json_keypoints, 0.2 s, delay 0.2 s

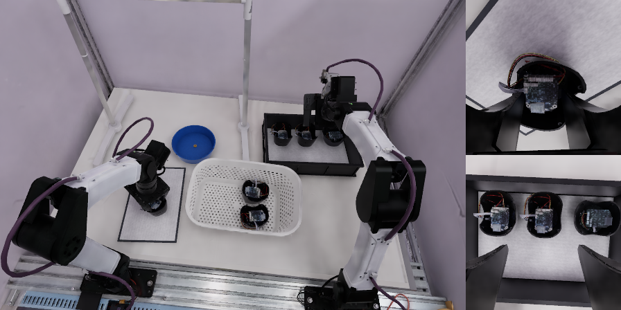R 526 -243 165, 71 8 -70, 12 -99 0, 78. L 234 262 42, 15 24 -96, 80 -60 -2, 43. Camera -128 1 874, 56 3 -83, 9 -100 3
{"right": {"points": [440.5, -253.4, 249.1, 520.2, -194.8, 165.5, 531.5, -291.7, 165.3]}, "left": {"points": [215.5, 232.6, 157.0, 259.0, 242.6, 41.2, 208.4, 280.6, 42.7]}}

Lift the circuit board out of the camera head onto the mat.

{"right": {"points": [440.4, -253.5, 249.1, 520.1, -195.2, 165.4, 531.4, -291.3, 165.2]}, "left": {"points": [216.3, 232.4, 158.9, 252.8, 248.3, 43.7, 218.4, 274.3, 44.5]}}
